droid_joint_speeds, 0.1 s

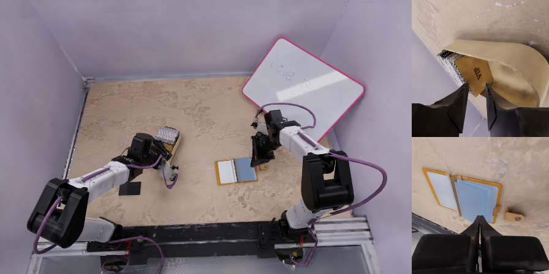R joints 6 95 57 -44 -22 4, 259 -212 46, 7 38 -92, 7 -92 -38, 0. L joints -25 85 36 -1 8 106, 341 158 56, 52 -40 -76, -54 54 -65, 30. Camera -86 -27 938, 47 0 -88, -4 -100 -2

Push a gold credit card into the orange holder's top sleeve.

[0.00, 0.00, 0.00, 0.00, 0.00, 0.00, 1.00, 0.02, -0.09, -0.08, -0.03, 0.01, 0.05, 0.72]
